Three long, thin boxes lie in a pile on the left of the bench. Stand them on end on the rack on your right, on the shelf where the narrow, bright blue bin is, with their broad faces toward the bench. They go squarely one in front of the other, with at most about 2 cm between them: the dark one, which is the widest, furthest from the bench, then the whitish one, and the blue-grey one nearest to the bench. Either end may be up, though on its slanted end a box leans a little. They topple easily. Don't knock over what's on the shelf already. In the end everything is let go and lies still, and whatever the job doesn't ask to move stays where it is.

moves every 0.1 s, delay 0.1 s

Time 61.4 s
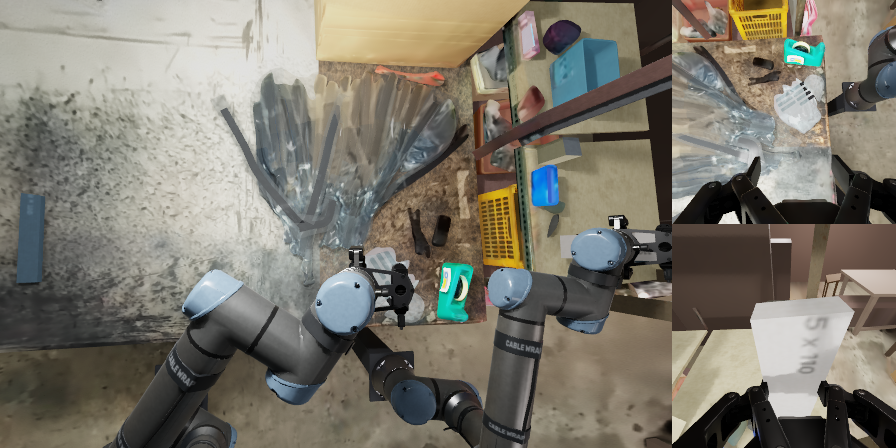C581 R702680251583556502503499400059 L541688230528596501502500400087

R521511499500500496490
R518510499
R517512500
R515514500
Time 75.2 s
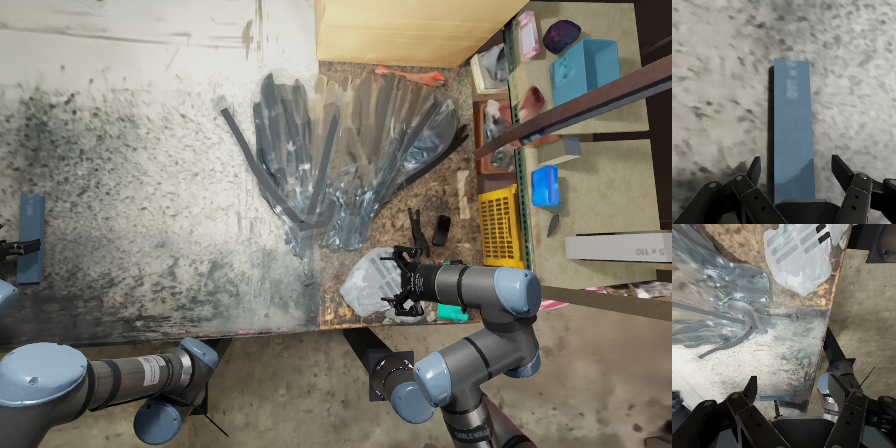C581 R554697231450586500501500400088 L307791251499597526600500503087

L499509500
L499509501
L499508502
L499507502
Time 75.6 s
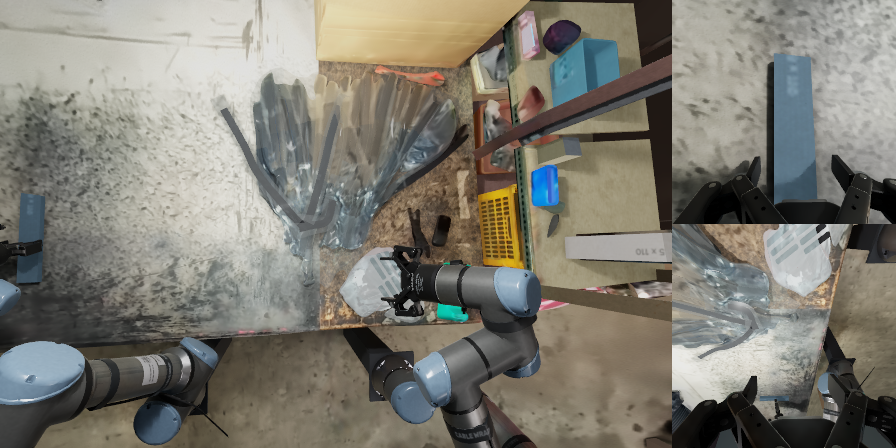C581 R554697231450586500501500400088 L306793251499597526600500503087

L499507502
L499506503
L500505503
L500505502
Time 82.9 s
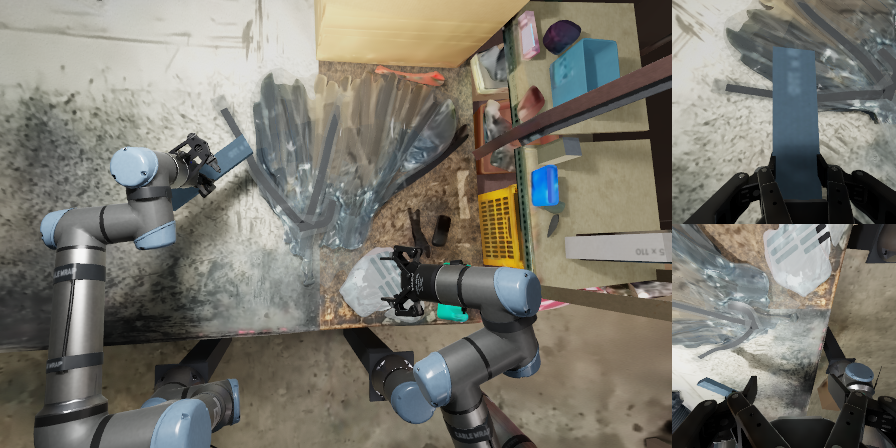C581 R554697231450586500501500400088 L450743296520597516563500422050

L609463462500519500490
L632454442500524500490
L599465453500518500490
L618456433499522500490
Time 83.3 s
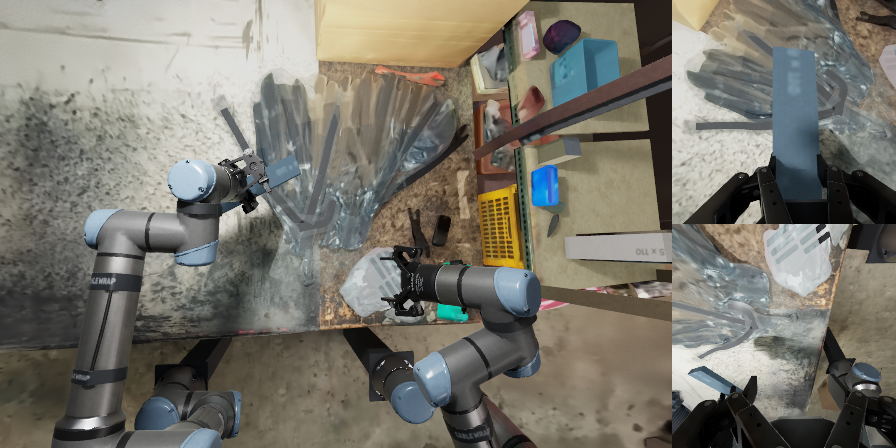C581 R554697231450586500501500400088 L479733285523597513547500412050

L588467446499517500490
L603459427499521500490
L577469442500516500490
L588463426500519500490
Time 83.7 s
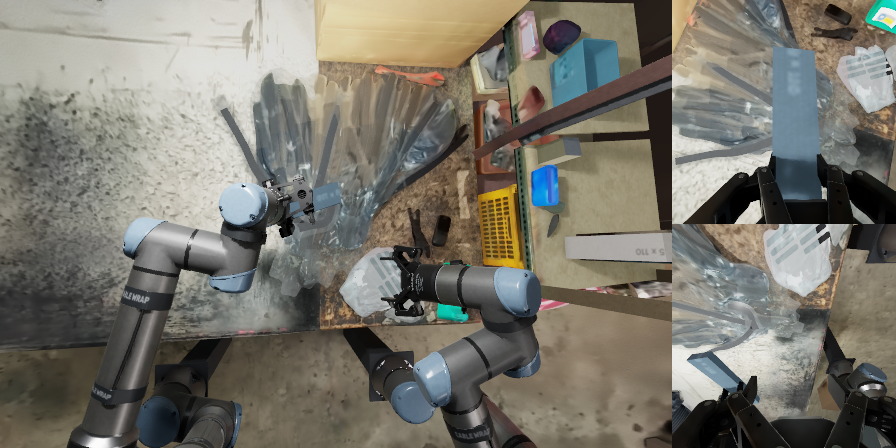C581 R554697231450586500501500400088 L503724270524597508532500405050

L590460414500521500490
L572468428500517500490
L570467422500517500490
L561469425500516500490
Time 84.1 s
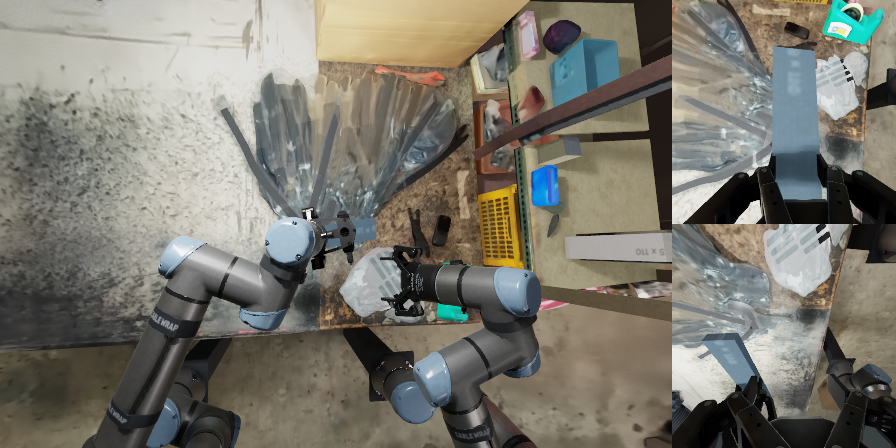C581 R554697231450586500501500400088 L523715252525597504517500401050

L553472430500514500490
L541478443500512500490
L527485460500508500490
L516491476499505500490
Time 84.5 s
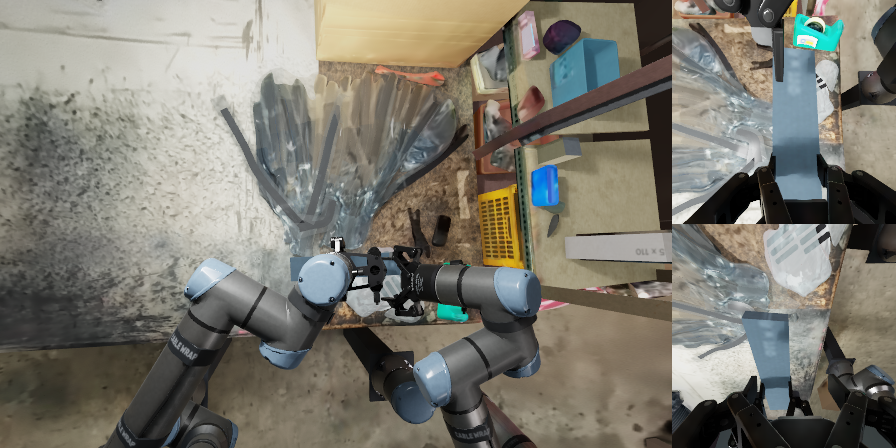C581 R554697231450586500501500400088 L535708235526597501505500400050

L508495487
L504498493
L502499496
L501500498
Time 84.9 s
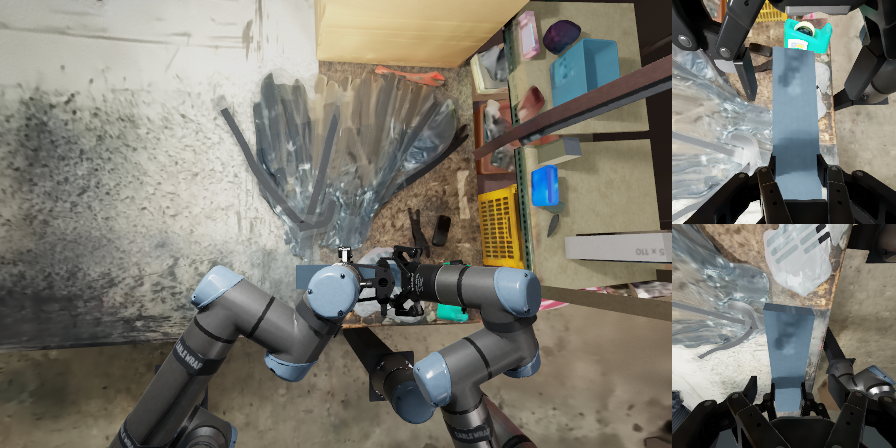C581 R554697231450586500501500400088 L538707231526597500502500400050

hold
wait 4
L502495501
L505489501
L507484500
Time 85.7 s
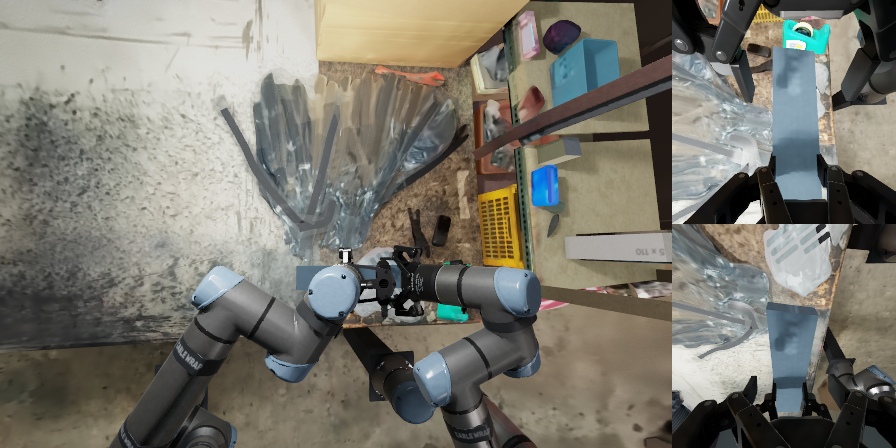C581 R554697231450586500501500400088 L538706231526597500501499400050

L509481500
L510480500
L511479501
L511479501
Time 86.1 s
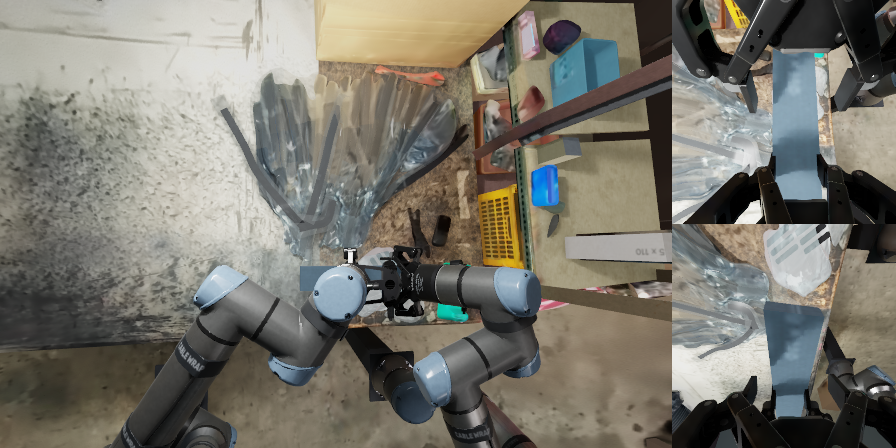C581 R554697231450586500501500400088 L540702230526597500501499400050

L511481501
L508486501
L505491501
L503495500
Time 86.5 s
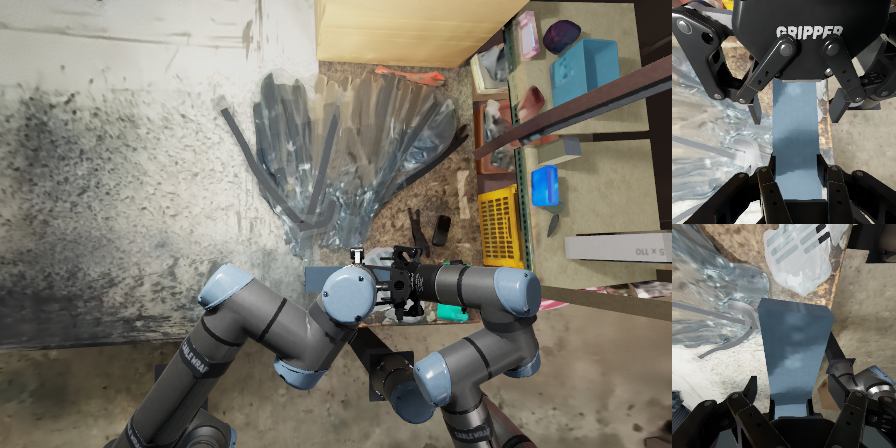C581 R554697231450586500501500400088 L543697231526597500501499400050

L501498500
hold
hold
hold
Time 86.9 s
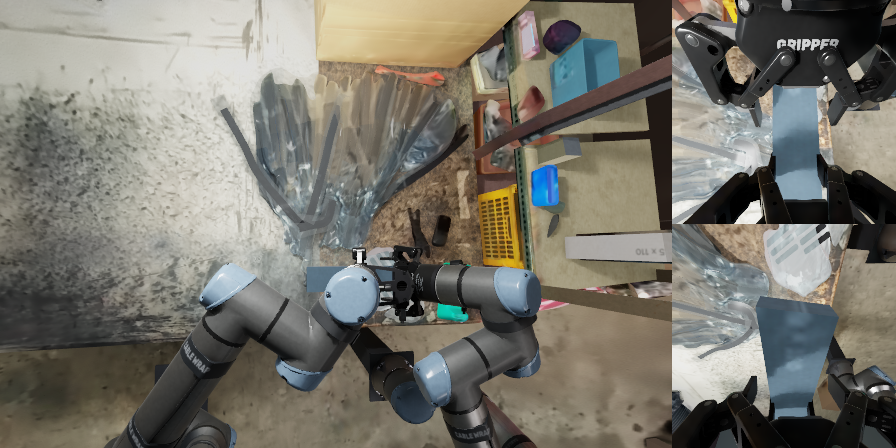C581 R554697231450586500501500400088 L543696230526597500501499400050

R500500500500500500460
R500500500500500500460
R500500500500500500460
hold
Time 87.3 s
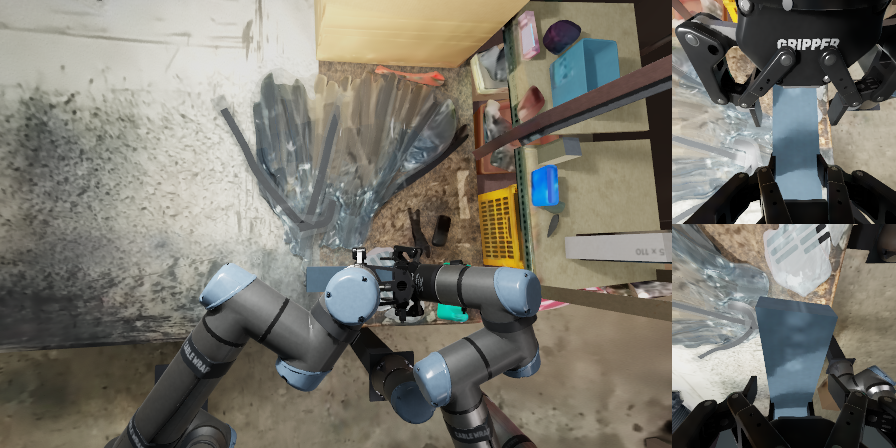C581 R554697231450586500501500400082 L543696231526597500502499400050

R500500500500500500460
R500500500500500500460
R500500500500500500460
R500500500500500500460
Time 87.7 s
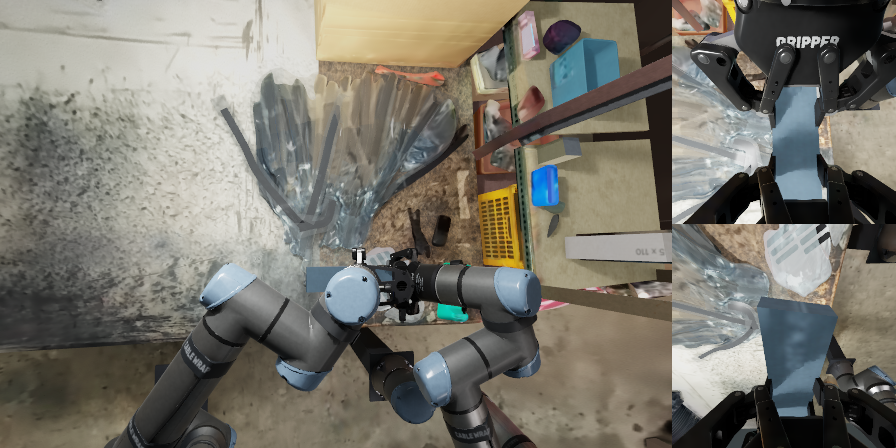C581 R554697231450586500501500400050 L543697230526597500502499400050

R500500500499499500460 L500500501501500499537
L500499501501500499537
L500499501501500499537
L500498500500500499537
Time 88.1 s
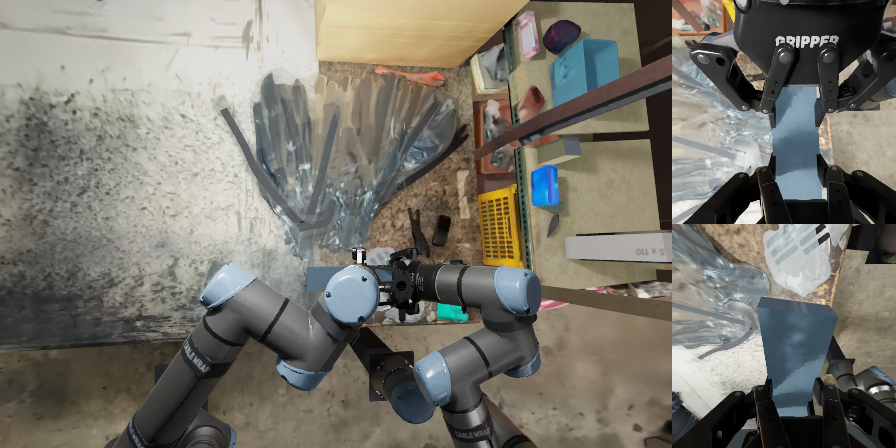C581 R554697231450587499501500400050 L543697230526597500502499400050

L498493500500500500537
L497488499500500500522
L495483499500500500506
L494479499
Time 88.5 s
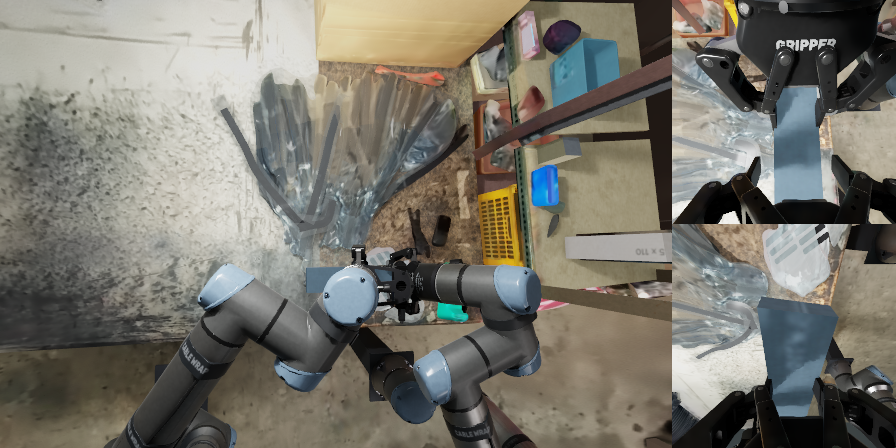C581 R554697231450586498502499400050 L543696231526596500502500400087

L493477499
L494477499
L495482499
L497488499
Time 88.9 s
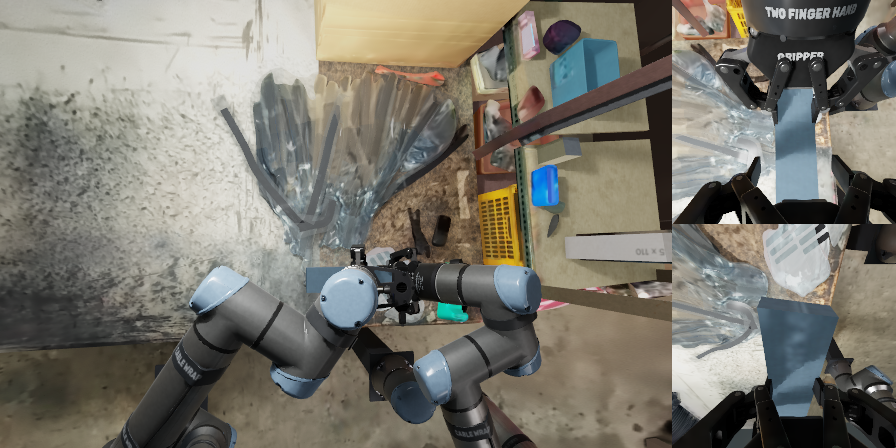C581 R554697231450586498502499400050 L542690231527596500502500400087

L498494499
L499497500
hold
hold
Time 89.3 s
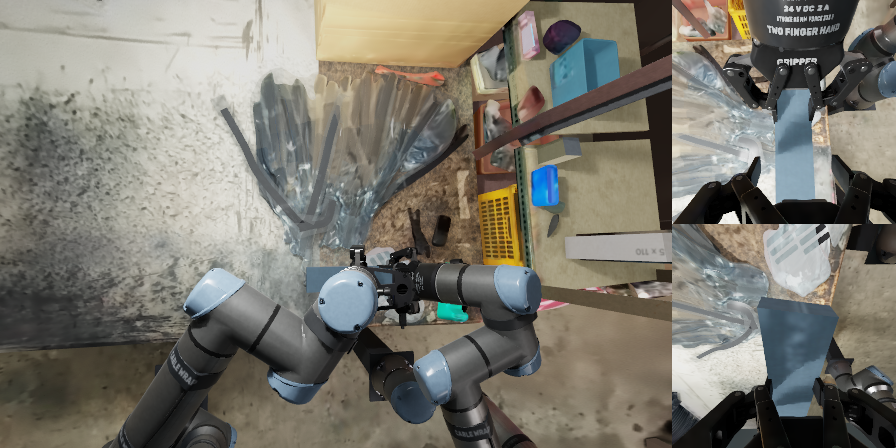C581 R554697231450586499502500400050 L541688230527596501502500400087

hold
L501502500
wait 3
R503501502501501499490
R513504509503501496490
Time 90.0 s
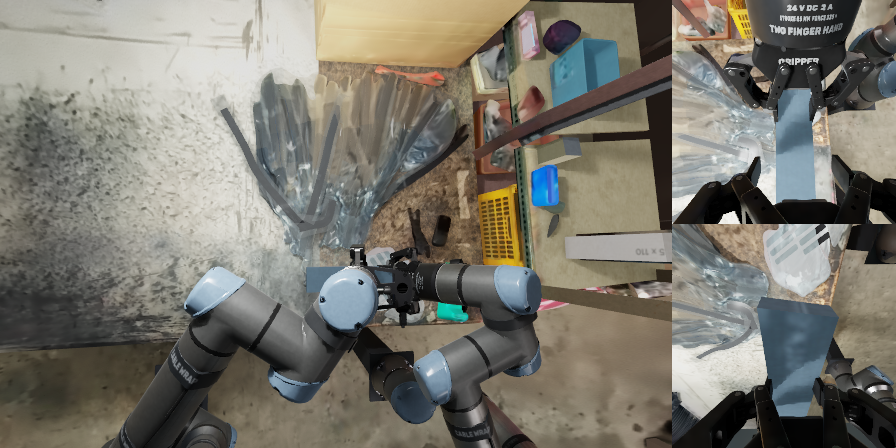C581 R554697231450586499502500400050 L541688231527596500502500400087

R528507520506502491490
R548510533508503485490
R570512545511504478490
R593512554512504472490
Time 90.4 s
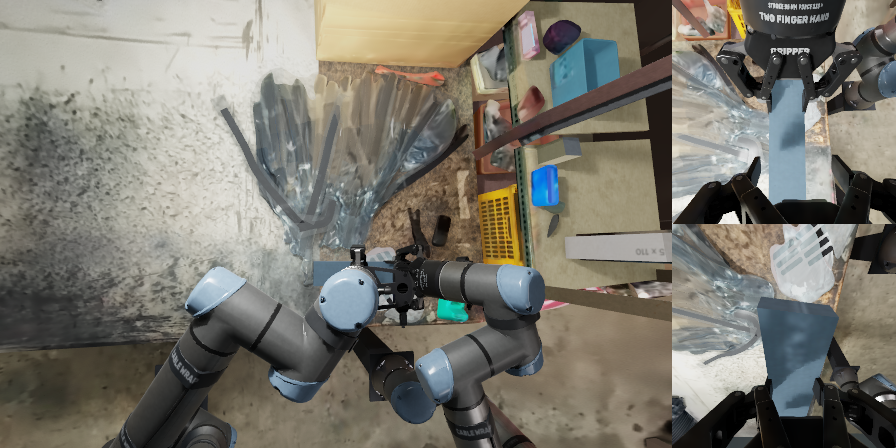C581 R560698235456590503500503400050 L541688231527596500502500400087

R615509558513504466490
R595506545510503473490
R610501544509503469490
R624495541507503465490
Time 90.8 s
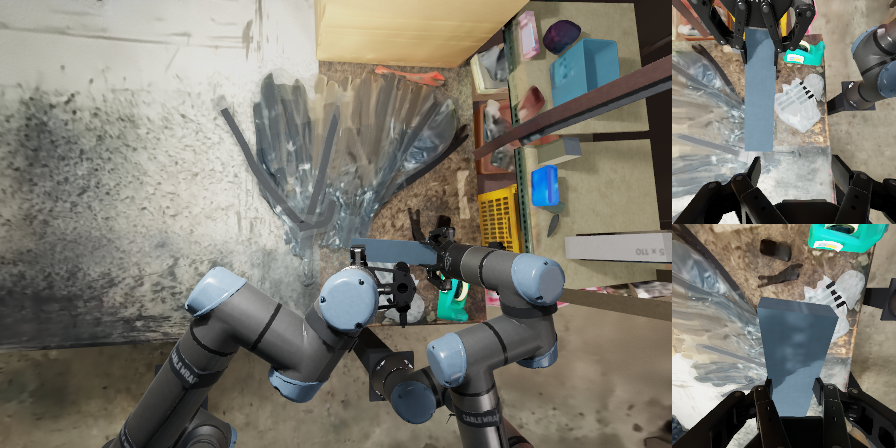C581 R584701247479597513498513401050 L541688231527596500502500400087

R602494532505503471490
R619488529504503467490
R632480524502503463490
R608482518501502470490
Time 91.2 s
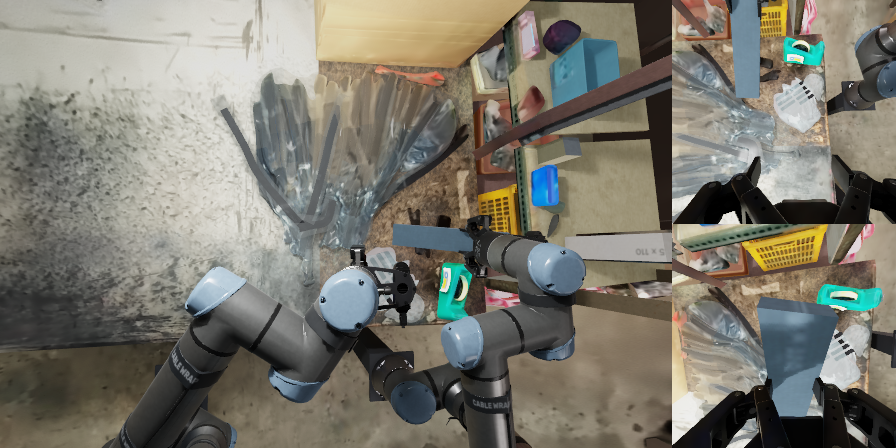C581 R611700254506598517500517401050 L541688231527596500502500400087

R621474513498502467490
R627467507496502465490
R601472504496502472490
R607465499494502470490
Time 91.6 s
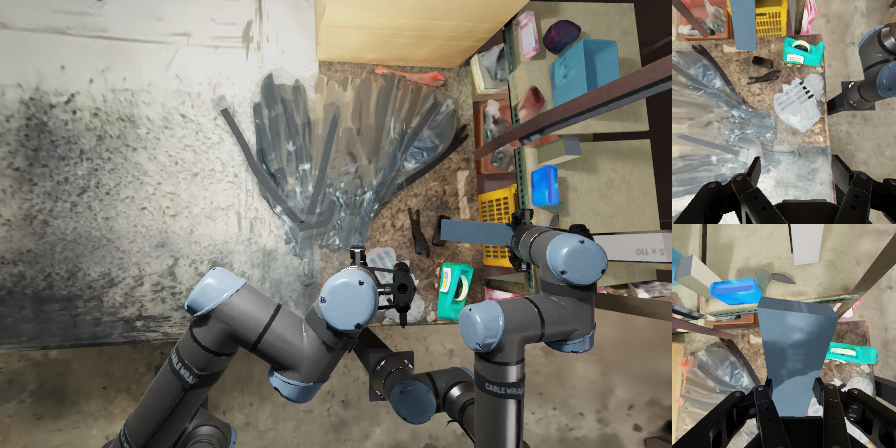C581 R640695257533593515502516401050 L541688230527596500502500400087

R607461494492502470490
R607457490491503469490
R601456487490503471490
R585460486490503475490
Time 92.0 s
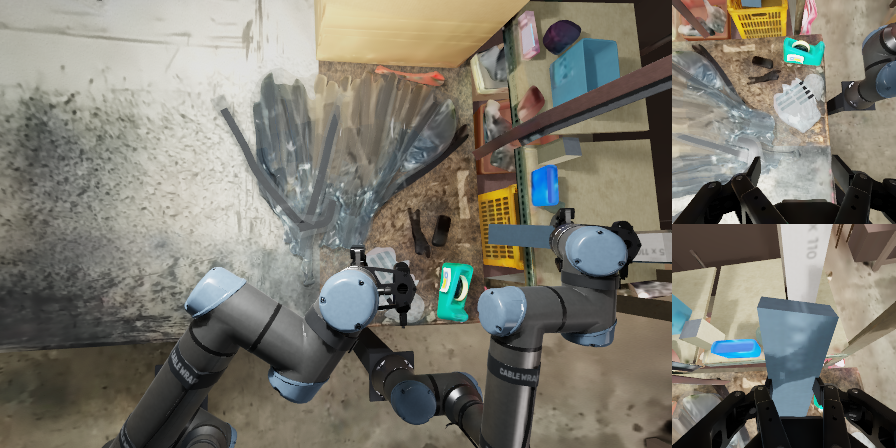C581 R666686255555583509503509400050 L541688230527596500502500400087

R563469489492502481490
R541479492494501488490
R524488496497500493490
R512494498498500496490
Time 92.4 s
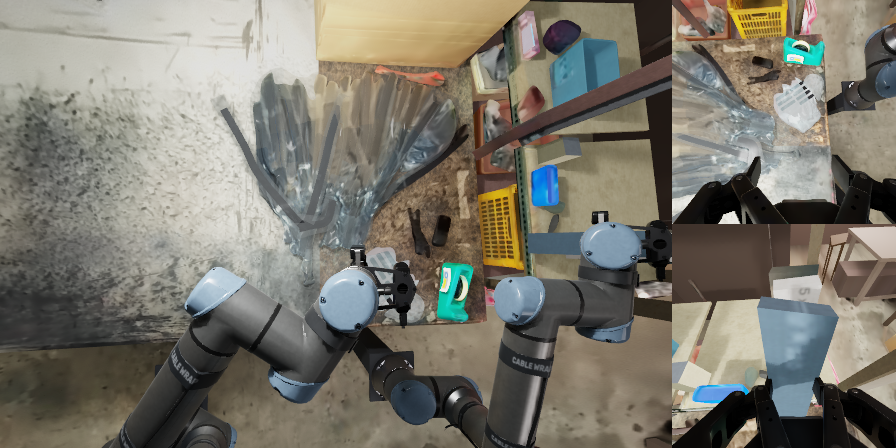C581 R682678252569573502502501400050 L541688230527596500502500400087

R506497499
R503498500
R502499500
hold
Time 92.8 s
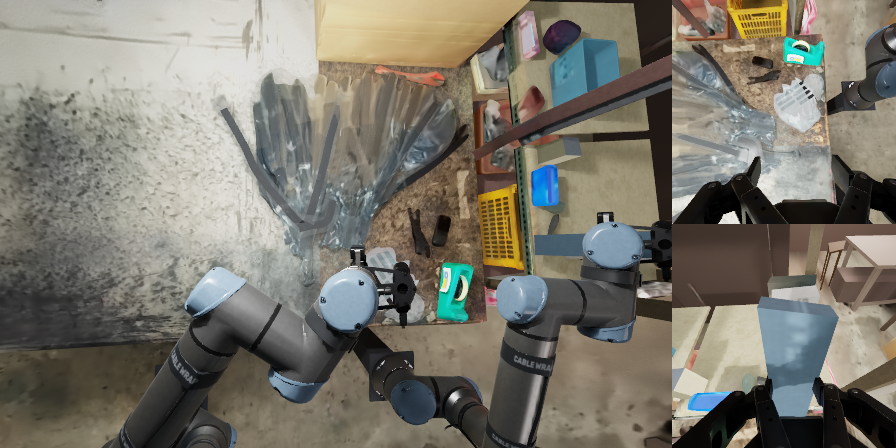C581 R685677251570571501502500400050 L541688230527596500502500400087

hold
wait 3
R506501500500500496490
R512502499501500491490
R513503499501500489490
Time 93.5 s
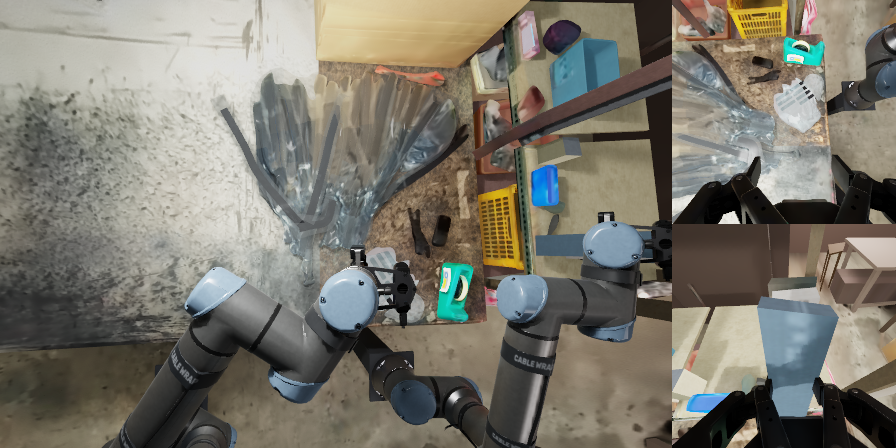C581 R685677251571570501502499400050 L541688230527596500502500400087

R516504499501500488490
R518505499501500487490
R518505499501500488490
R519507498501500488490
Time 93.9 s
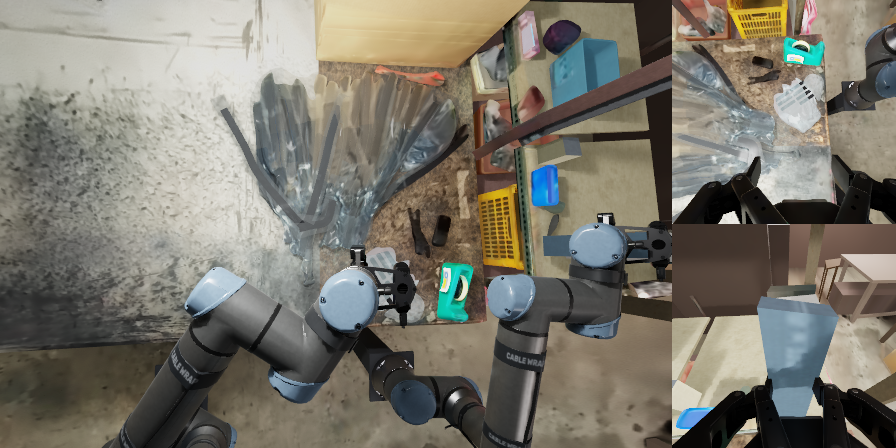C581 R689678251578563501502500400050 L541688231527596500502500400087

R519508498501500489490
R519508498501500490490
R520510498501500492490
R520511498501500493490
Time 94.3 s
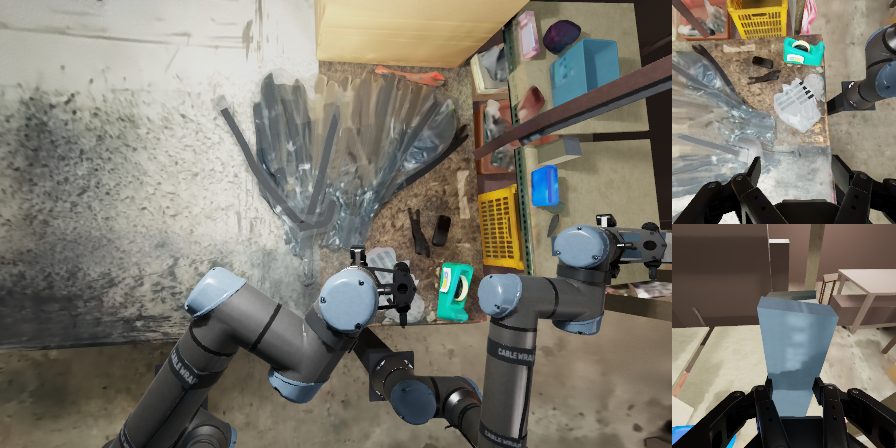C581 R694680251583555501502500400050 L541688231527596500502500400087

R520512498500500495490
R518514498500500496490
R516517499
R512515500
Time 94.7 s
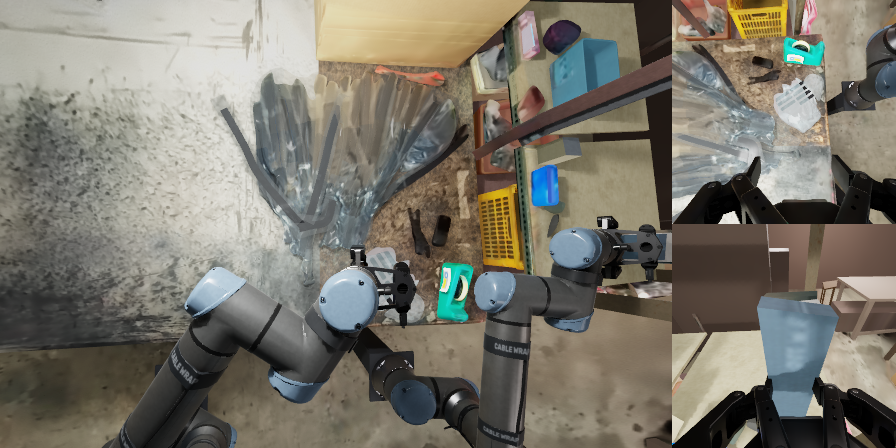C581 R699682250586551501502500400050 L541688231527596500502500400087

R508513500
R505511500
R502510500
R501509500
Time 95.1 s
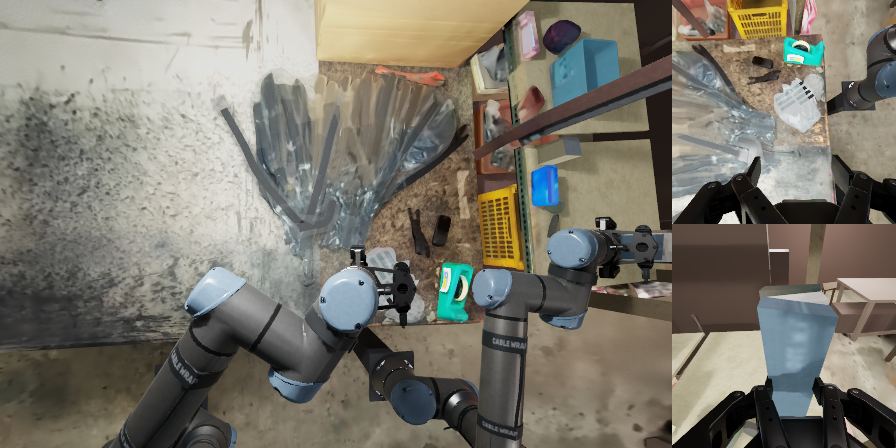C581 R701685250586550501502500400050 L541688231527596500502500400087

R500508500
R500508500
R500506499
R500504499
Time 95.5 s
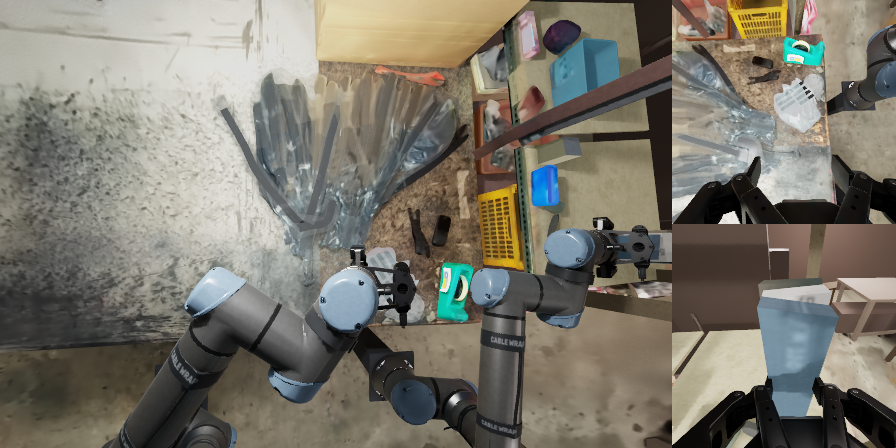C581 R701687250586550501502500400050 L541688231527596500502500400087

R500502499500500500537
R500501500500500500537
R500501500500500501537
R500501500500500501537
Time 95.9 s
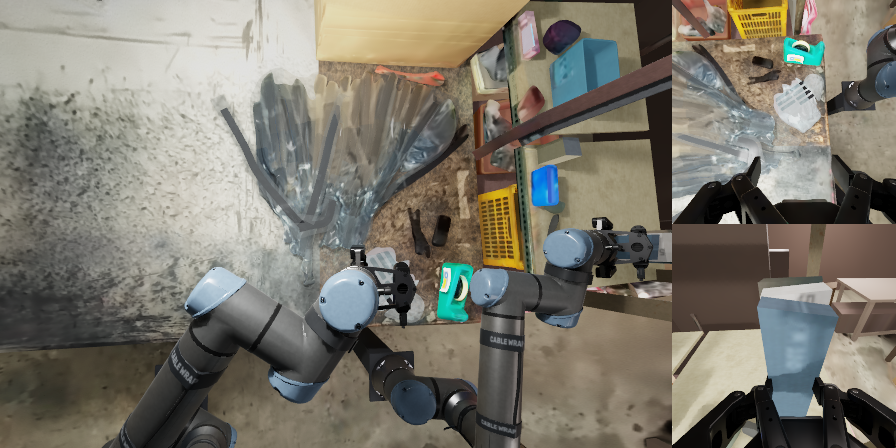C581 R701687250587550501502500400052 L541688231527596500502500400087

R500501500500500500534
R500500500500500500518
R495496500
R490493500
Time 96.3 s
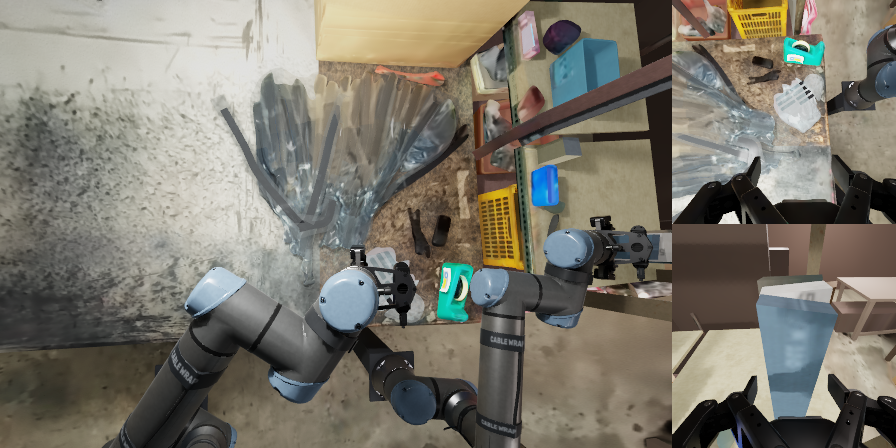C581 R701688250586551501502499400087 L541688231527596500502500400087

R485489499
R482486499
R481484499
R480484499
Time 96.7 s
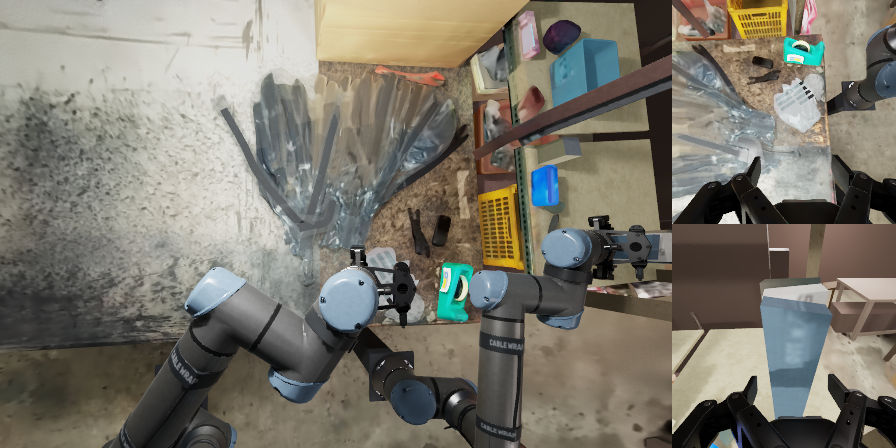C581 R698686250586551501502499400087 L541688231527596500502500400087

R480483499
R481485499
R486488499
R491492499
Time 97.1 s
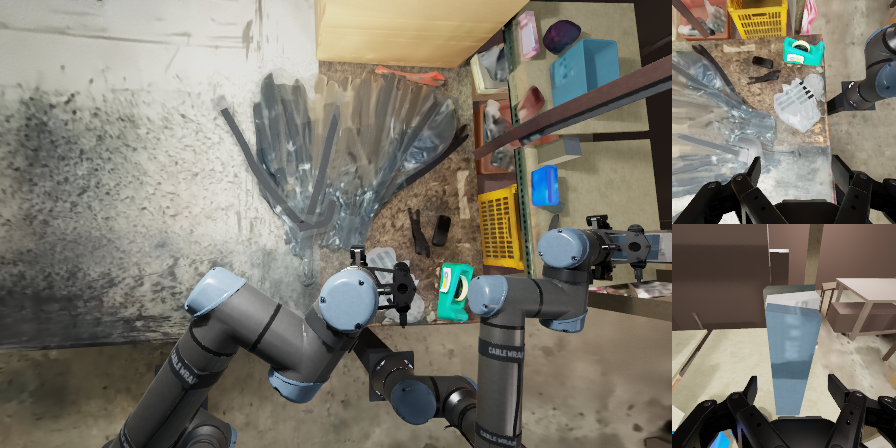C581 R694683250586551501502499400087 L541688231527596500502500400087

R495494500
R497496500
R498497500
R499498500
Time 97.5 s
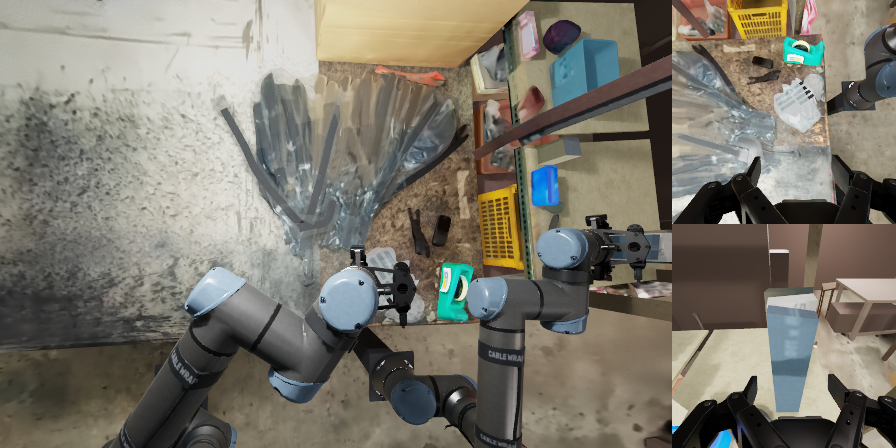C581 R692681250586551501502499400087 L541688231527596500502500400087

hold
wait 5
R496501502
R483501506500500501500
R466502510
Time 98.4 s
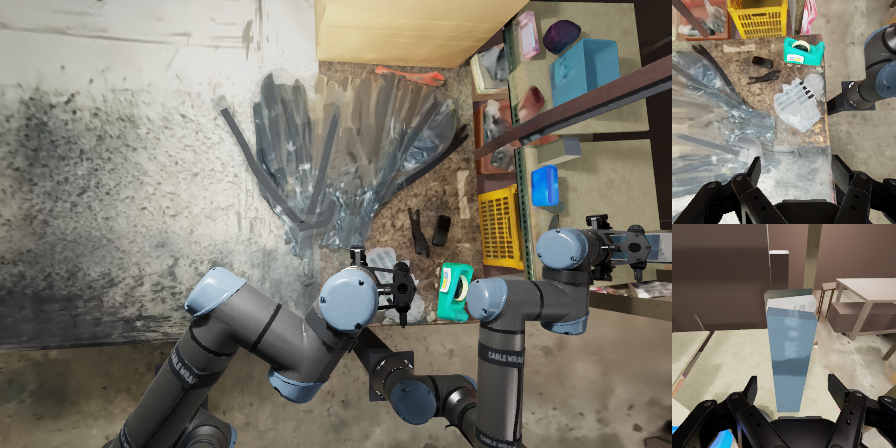C581 R692681250586550501502500400087 L541688231527596500502500400087

R447502514500500502500
R430501514
R420499511
R416496506
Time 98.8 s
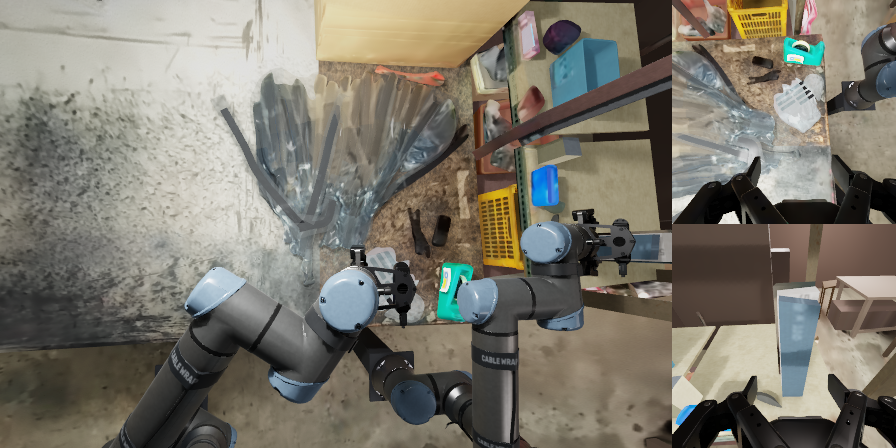C581 R681681253586551502502500400087 L541688231527596500502500400087

R420493501
R431492497499500498500
R447492495
R466494495
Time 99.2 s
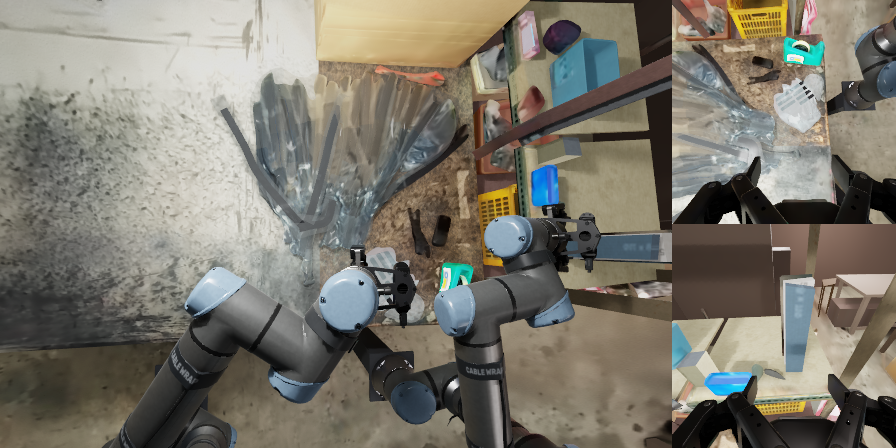C581 R662680255586552502502500400087 L541688231527596500502500400087

R480497497
R490499498
R495500499
R498501500
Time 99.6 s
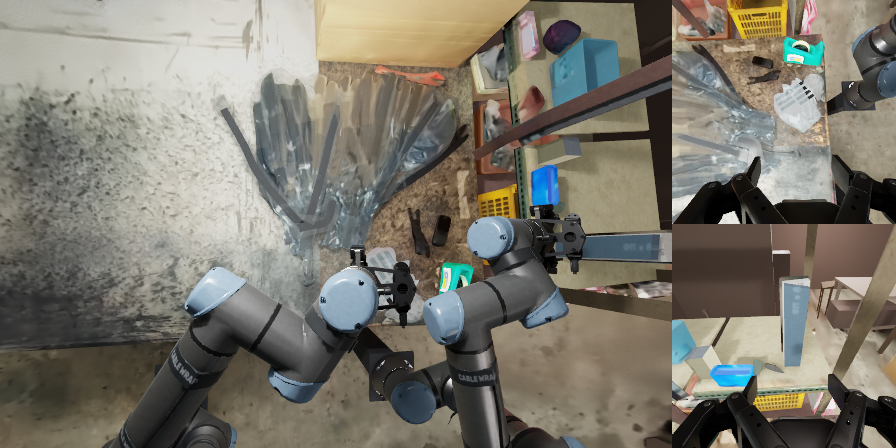C581 R655678254586550501502500400087 L541688231527596500502500400087

hold
hold
hold
hold
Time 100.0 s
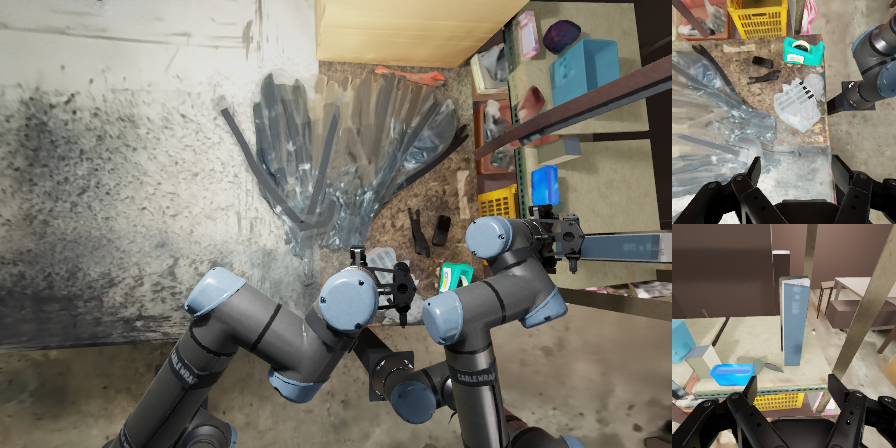C581 R655678254586550501502499400087 L541688231527596500502500400087

hold
hold
hold
hold
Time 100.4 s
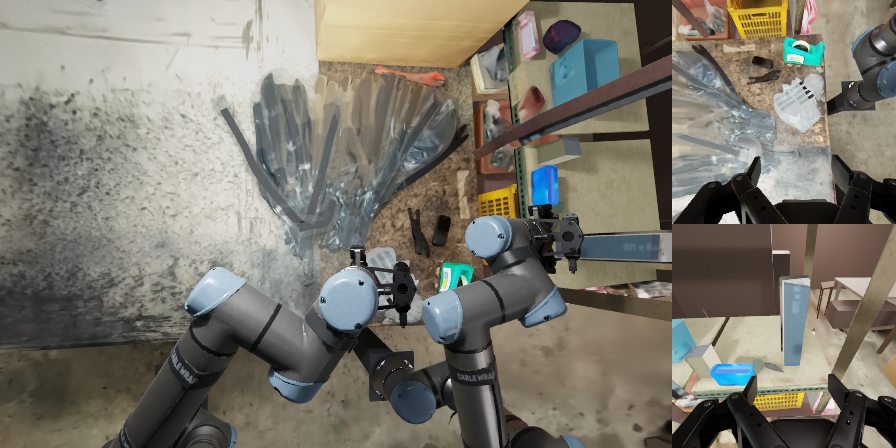C581 R655679254586550501502499400087 L541688231527596500502500400087

hold
hold
hold
hold
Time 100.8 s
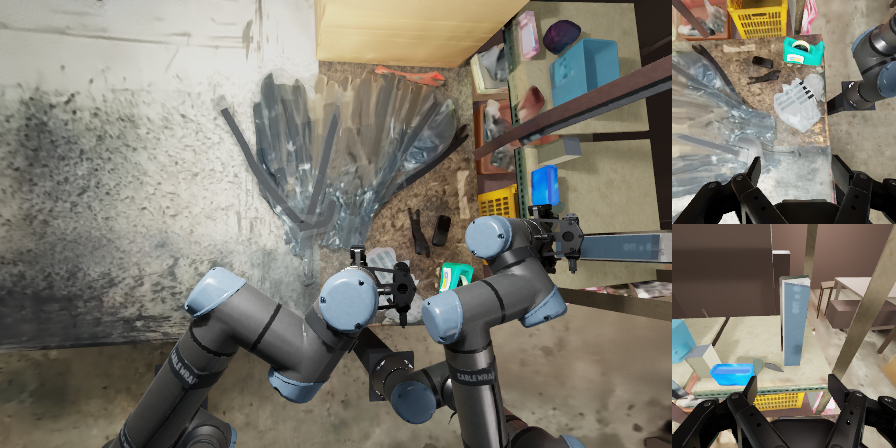C581 R655679254586550501502499400087 L541688231527596500502500400087

hold
hold
hold
